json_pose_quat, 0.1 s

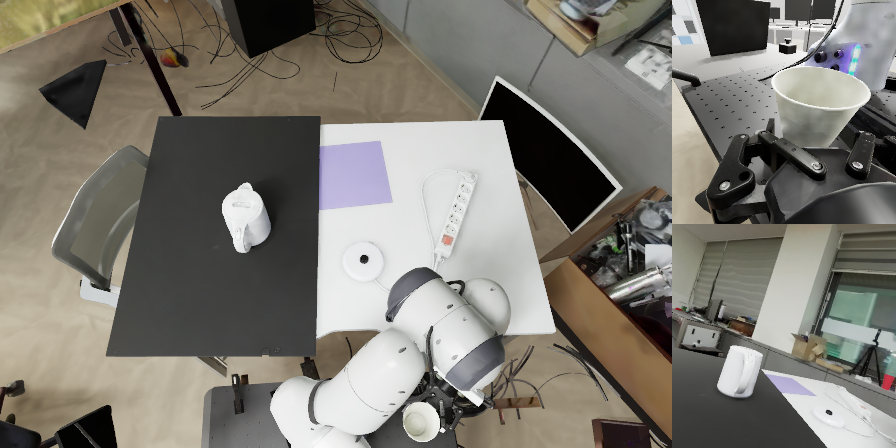R 26 -231 72, -68 65 -34, 69 72 1, 88. Camera -34 -22 1359, 45 -3 -89, -6 -100 0
{"arm": {"position": [0.026, -0.231, 0.072], "rotation": [0.534, -0.303, -0.759, -0.216], "gripper": 0.088}}

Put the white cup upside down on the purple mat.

{"arm": {"position": [0.026, -0.231, 0.071], "rotation": [0.533, -0.302, -0.760, -0.216]}}
